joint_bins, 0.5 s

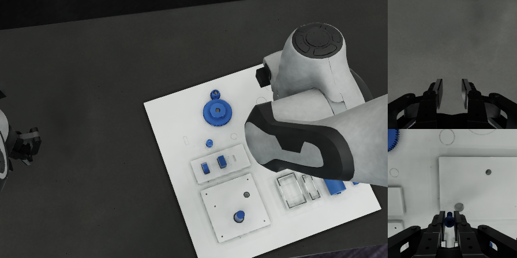R joints 2 7 3 -147 -3 148 -47, 422 -210 78, -10 -3 -99, 17 -98 1, 12. L joints 14 -10 -9 -148 -2 139 -48, 430 290 181, 0 0 -100, 18 -98 0, 26. Camera 157 26 1007, 31 -6 -95, -18 -98 0

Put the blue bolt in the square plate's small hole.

143 117 142 116 131 112 153 0 128 128 128 128 128 128 128 79
